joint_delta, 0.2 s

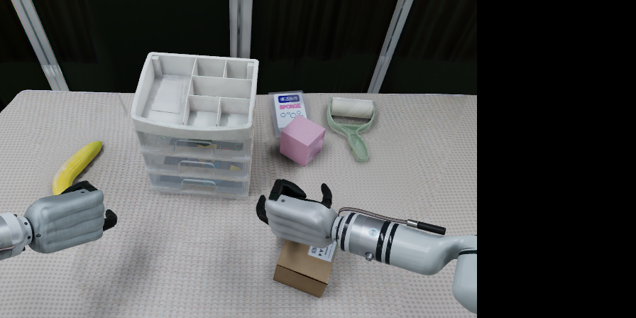R joints 36 -80 15 -91 -120 35 -85, 403 -90 122, 80 -8 -60, -8 97 -24, 99, tips -23 70 139, -32 155 142, -33 83 87, -45 85 69, -60 80 59. L joints -25 -53 -8 -108 110 39 73, 340 283 130, 61 39 -69, 25 -92 -30, 101, tips -9 69 141, 5 158 147, 14 81 85, 30 86 76, 47 84 69. Camera -1 -1 714, 63 1 -78, 4 -100 1

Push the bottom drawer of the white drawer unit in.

R510594453487446580573505t500500500i500500500 L500500500500500500500504t500500500i500500500
